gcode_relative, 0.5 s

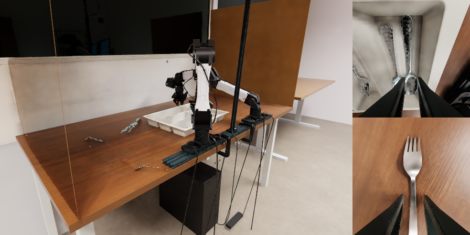R 566 -179 20, 26 -33 -91, -91 -40 -11, 32. L 178 69 68, -4 18 -98, -100 -5 3, 21. Camera -530 913 428, 69 -66 -31, -69 -72 0

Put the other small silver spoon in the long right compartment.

T1 G91 G1 X0.8 Y-0.5 Z-4.3 A0.0 B-0.4 C0.0 S32.7
T2 G91 G1 X-0.5 Y-0.7 Z18.8 A-0.1 B-0.2 C0.1 S21.9
